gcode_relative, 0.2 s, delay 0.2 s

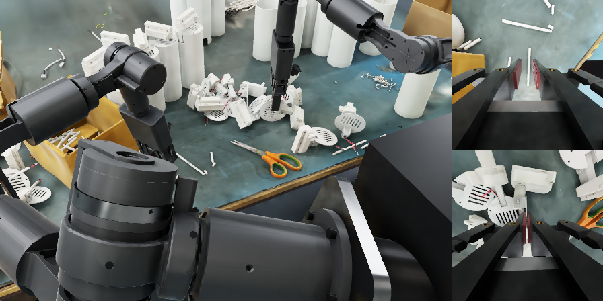R 610 -118 63, 4 -1 -100, -94 34 -4, 1. L 503 252 58, 10 -17 -98, -86 -52 0, 21. Camera -212 421 817, 65 -30 -69, -42 -91 0

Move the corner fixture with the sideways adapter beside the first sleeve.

T1 G91 G1 X-8.7 Y-2.5 Z27.7 A0.0 B0.1 C0.2 S0.0
T2 G91 G1 X0.0 Y0.0 Z0.0 A0.0 B0.0 C0.0 S21.8
